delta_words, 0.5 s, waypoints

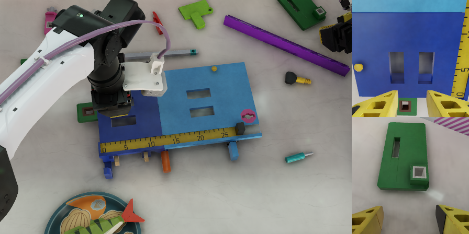R 394 820 601, -42 62 66, 83 -2 55, 50. L -82 755 370, 10 99 5, 15 4 -99, 27. Camera 859, 4 91 41, 100 -4 0

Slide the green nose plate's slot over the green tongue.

R right 4 up 6 away 17 tipaway 6 cw 3 tipleft 6 open 1 L right 0 tipaway 0 close 1
